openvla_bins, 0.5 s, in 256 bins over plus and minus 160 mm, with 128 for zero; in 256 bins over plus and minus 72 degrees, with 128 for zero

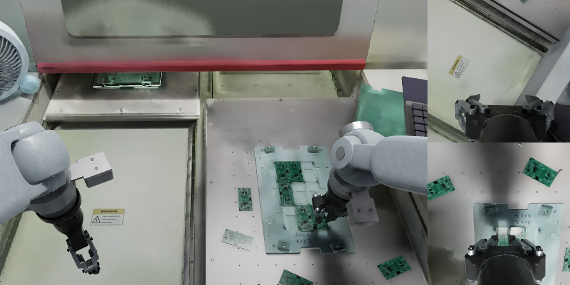R 256 183 857, 0 54 84, -100 1 -1, 22. L -244 213 709, 0 65 76, 51 65 -56, 100. Camera 857, 0 -65 -76

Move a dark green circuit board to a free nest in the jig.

127 130 132 128 127 128 50 128 128 128 128 128 128 254
